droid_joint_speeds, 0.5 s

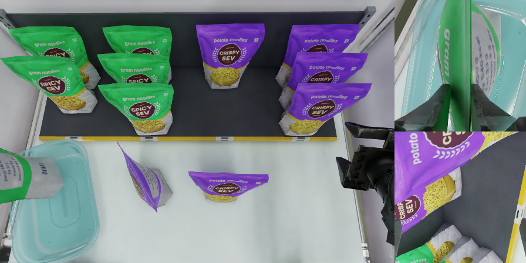R joints -11 77 91 -59 4 81, 352 -349 328, 69 -20 -69, -71 -2 -70, 85. L joints 35 87 102 -68 3 4, 285 500 299, 53 30 -79, 50 -86 1, 15. Camera 181 -22 902, 32 2 -95, 2 -100 -1

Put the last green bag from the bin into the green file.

[0.00, 0.00, 0.00, 0.00, 0.00, 0.00, 0.00, -0.32, 0.03, 0.48, -0.29, -0.57, -1.39, 1.00]
